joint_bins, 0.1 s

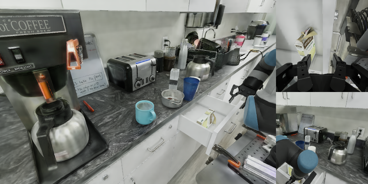R joints -246 -87 135 -108 -73 8, 293 -148 -6, 7 55 -83, -97 -15 -18, 48. Camera 47 639 425, 75 -44 -49, -52 -85 -2

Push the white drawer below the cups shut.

119 122 133 125 126 119 143
